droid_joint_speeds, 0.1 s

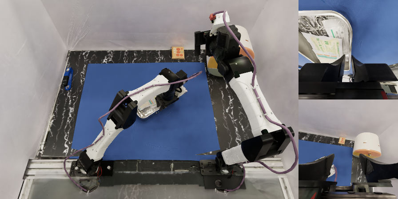R joints 15 83 92 -26 11 -4, 435 -226 370, 96 5 -28, 9 -99 13, 92. L joints -49 142 131 -77 -4 6, 305 -31 43, 8 2 -100, -82 -56 -7, 20. Camera -174 15 944, 50 2 -86, 0 -100 -2

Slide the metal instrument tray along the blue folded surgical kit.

[0.00, 0.00, 0.00, 0.00, 0.00, 0.00, 0.00, 0.01, 0.02, 0.04, -0.04, -0.01, 0.00, 1.00]
